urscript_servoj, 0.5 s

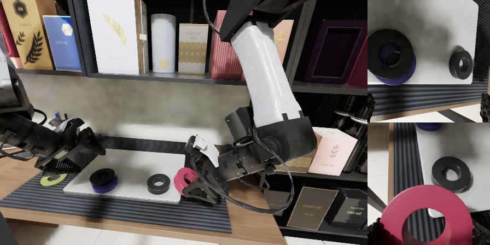R joints 29 194 68 75 -37 -40, 232 10 112, 16 77 -62, 99 -15 6, 71. L joints 40 178 57 36 42 23, 245 285 137, 48 -48 -74, 11 -80 59, 93. Camera -81 11 398, 92 7 -38, 9 -100 4
servoj([0.5065, 3.3781, 1.1903, 1.3169, -0.6510, -0.6923]) # right
rq_move(62) # right
servoj([0.7040, 3.1152, 0.9990, 0.6233, 0.7273, 0.3963]) # left
rq_move(2) # left

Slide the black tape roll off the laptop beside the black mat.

servoj([0.3584, 3.4350, 1.0579, 1.3921, -0.4526, -0.5453]) # right
rq_move(108) # right
servoj([0.7385, 3.1065, 1.0492, 0.6976, 0.4395, 0.2734]) # left
rq_move(0) # left
